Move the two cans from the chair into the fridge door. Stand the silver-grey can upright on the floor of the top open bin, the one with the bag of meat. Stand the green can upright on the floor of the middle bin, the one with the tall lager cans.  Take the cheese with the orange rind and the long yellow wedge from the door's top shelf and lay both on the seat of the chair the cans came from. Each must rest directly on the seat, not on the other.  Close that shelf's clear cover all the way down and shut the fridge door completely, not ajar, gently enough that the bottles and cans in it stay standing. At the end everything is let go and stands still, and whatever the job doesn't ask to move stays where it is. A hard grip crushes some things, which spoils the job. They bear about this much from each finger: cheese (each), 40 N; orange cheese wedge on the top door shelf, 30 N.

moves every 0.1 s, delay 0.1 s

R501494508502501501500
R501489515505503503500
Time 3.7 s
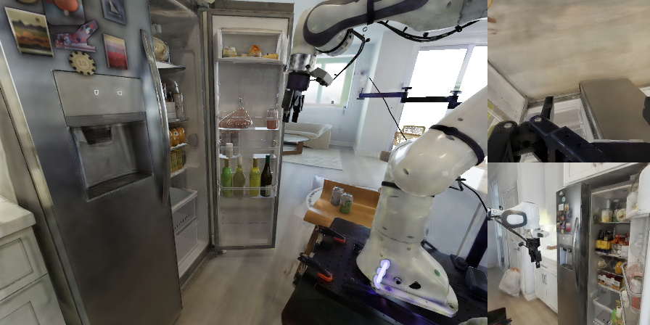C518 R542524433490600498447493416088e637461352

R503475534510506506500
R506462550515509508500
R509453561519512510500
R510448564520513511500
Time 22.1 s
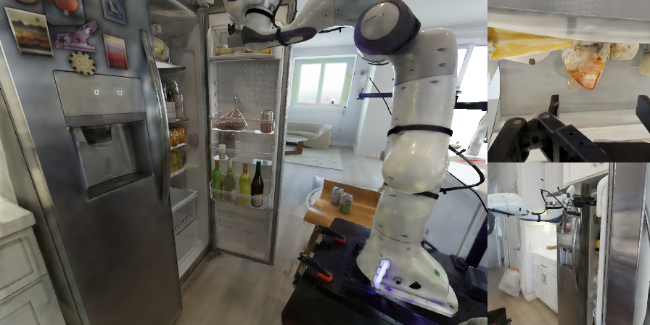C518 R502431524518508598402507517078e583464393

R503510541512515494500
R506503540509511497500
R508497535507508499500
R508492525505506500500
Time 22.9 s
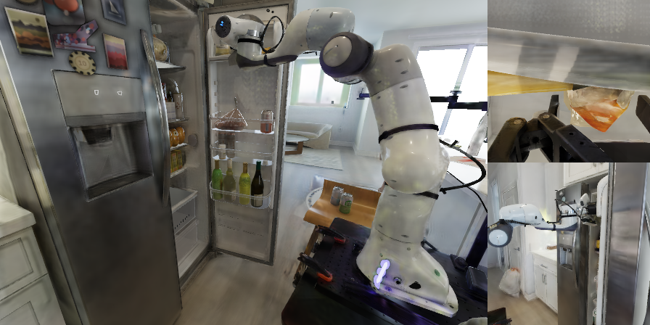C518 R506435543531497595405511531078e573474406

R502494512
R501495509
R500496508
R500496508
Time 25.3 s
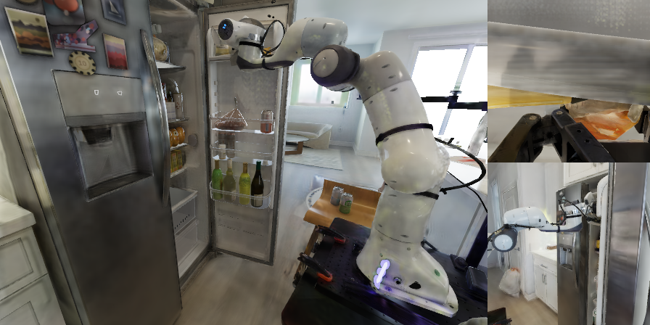C518 R507434549530496595405511531060e570479410

R500495498500498501500
R500491496499496501500
R499485495499494500500
R498480493499492500500
R499477491499491500500
R500477490499491500500
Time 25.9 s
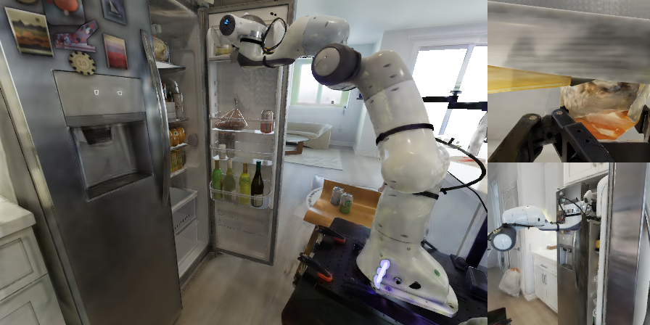C518 R506430548525497597404510526060e571478409

R498481484499493499500
R495486478499495499500
R491492466499494499500
R488496456499493498500
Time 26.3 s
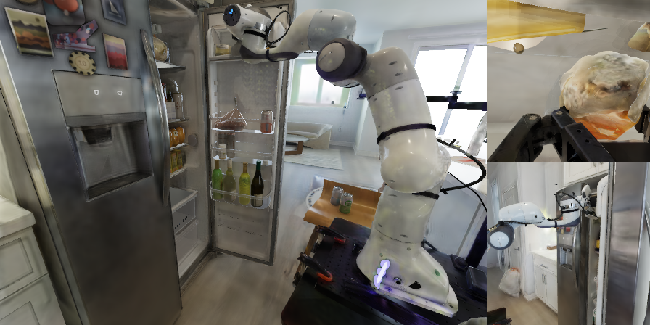C518 R505424544521497598403509521060e574474407

R491498460499494498500
R494500455499493499500
R496502453500493500500
R496503453500493500500
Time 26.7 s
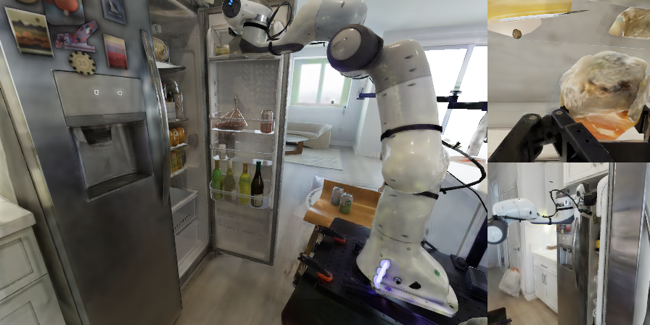C518 R501423534515498599402510516060e578469400

R499504461500494500500
R499504464501495499500
R500505469501495499500
R499504471501495500500
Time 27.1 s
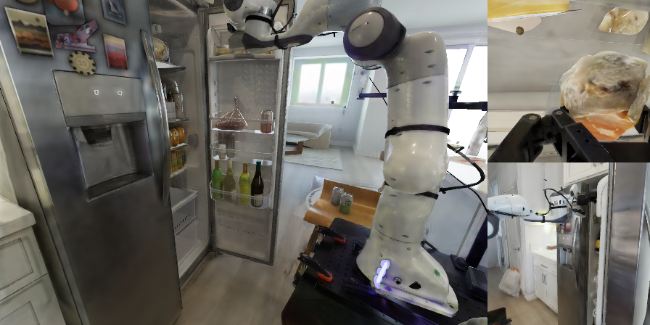C518 R499423526511499599401510511060e583464393

R499503473501496500500
R499502475502496500500
R499502477502496500500
R500502482502497500500
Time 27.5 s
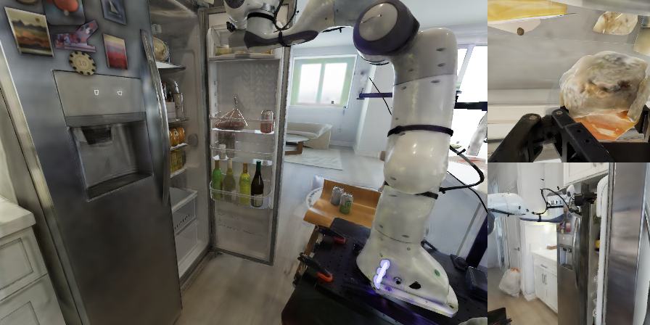C518 R498423521509499600401510509060e585462390

R500501482502497500500
R500500482502497500500
R499500481502497500500
R499500482502497500500
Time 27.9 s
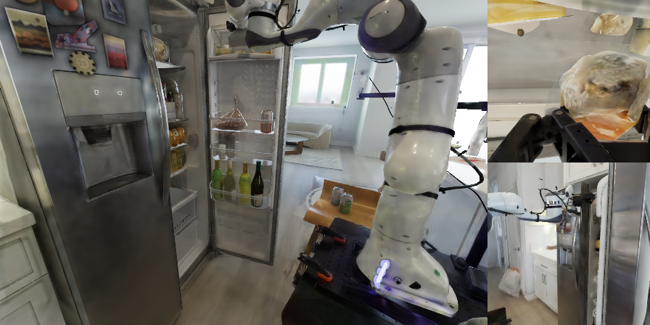C518 R498423519508499600401510508060e587461388

R500500485502498500500
R500500487
R501500489
R501500490
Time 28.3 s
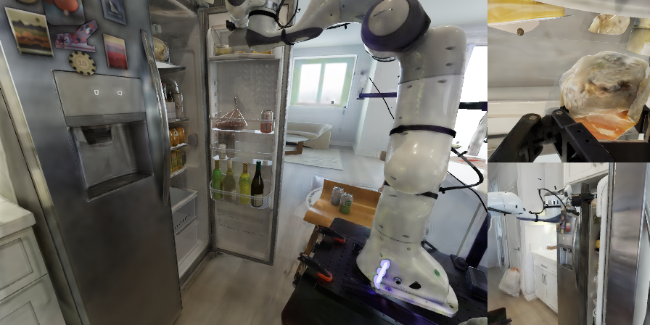C518 R498424518507499600401510507060e588460387

R501499490
R501499491
R501499493
R501500497
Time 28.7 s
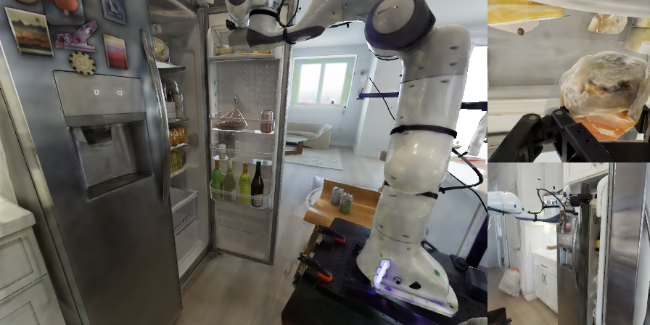C518 R498423515506498600401510506060e589460386

hold
R501500502
R500499503
R500499502
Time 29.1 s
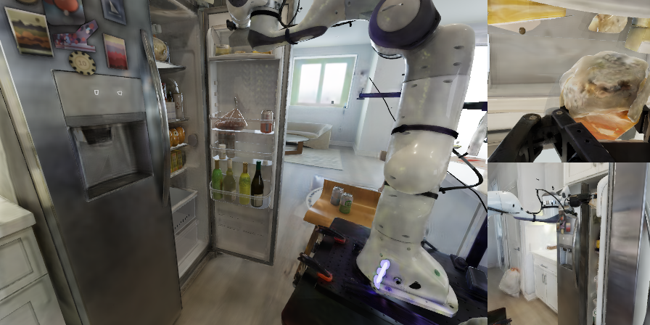C518 R498424515506497600401510506060e590459385

R499499501
R498499501
R498499501
R499499501
R499499502
R499499502
R499499502
R499499501
R499499501
R499499501
R499499501
hold
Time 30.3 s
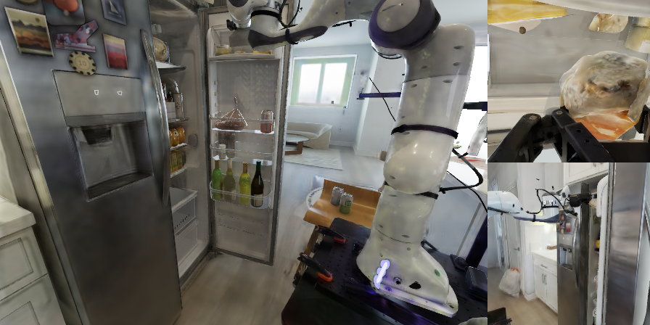C518 R499423515506497600401510506060e590459385

hold
hold
hold
hold
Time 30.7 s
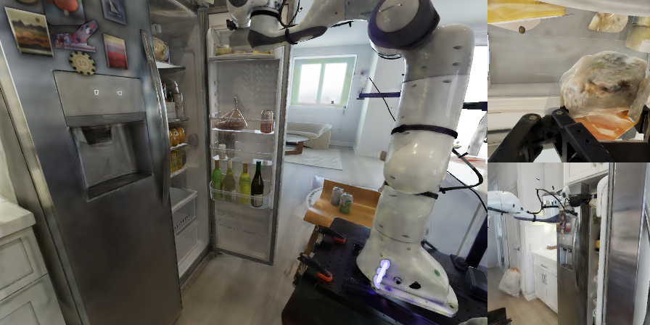C518 R498423515506497600401510506060e590459385

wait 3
R505508497499501500500
R510517495499502500500
R518530491498504500500
R526539487498507501500
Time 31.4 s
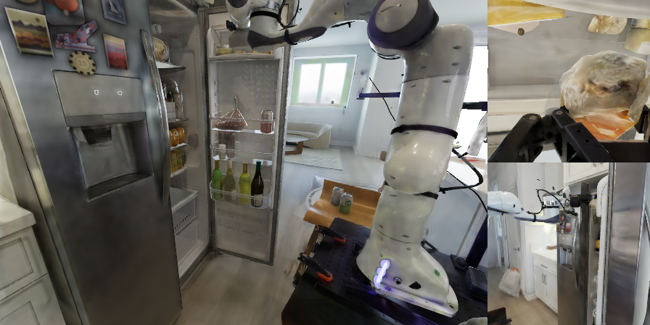C518 R498426515506498600401510506060e590459385

R534544483497508501500
R532535482498507501500
R533535479498507501500
R536536478499508502500
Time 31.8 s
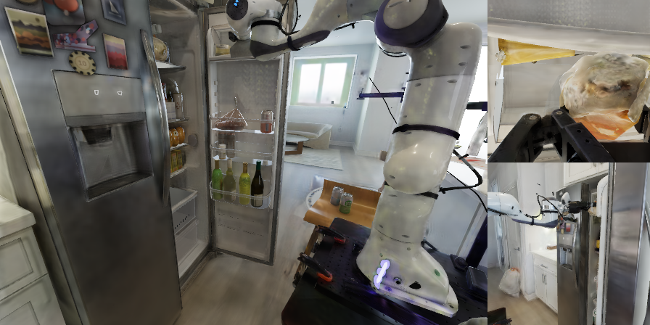C518 R503437514512501599401510511060e593458382

R538541477498508502500
R533535478499507501500
R533536478499507501500
R535537477499508501500
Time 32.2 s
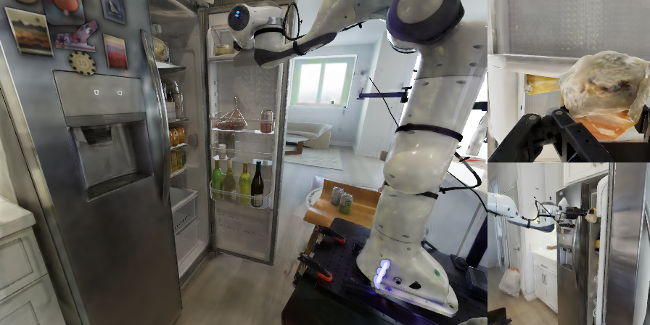C518 R510447511517504598402508517060e596457378

R537541476498508501500
R532534478499507501500
R534535478499507501500
R535537477498508502500
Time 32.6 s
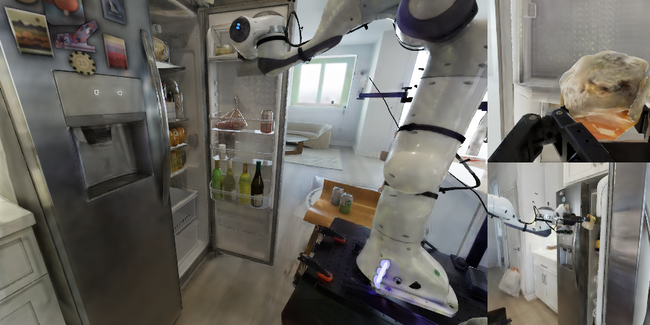C518 R516457508523506597403508523060e599456375

R538541476498508502500
R533535478498507502500
R534537477498507502500
R536538476497508502500
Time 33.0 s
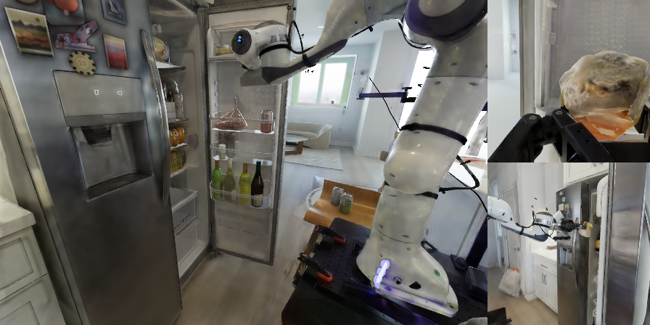C518 R522467506528507596404507528060e601455373

R538543475497509502500
R534536477497508502500
R534537477497508502500
R536539476496508503500
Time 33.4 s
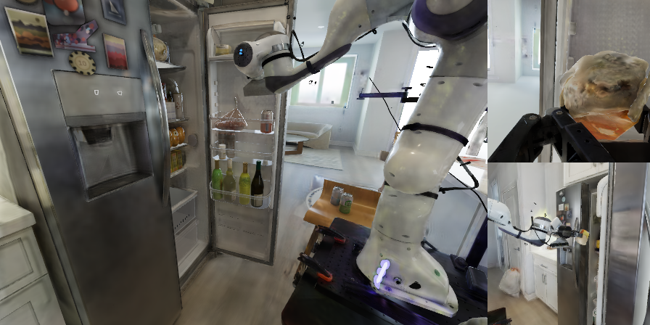C518 R528477503534509594406507533060e603455371

R539543475496509503500
R534535476497508502500
R535536476497508502500
R536537476497508503500
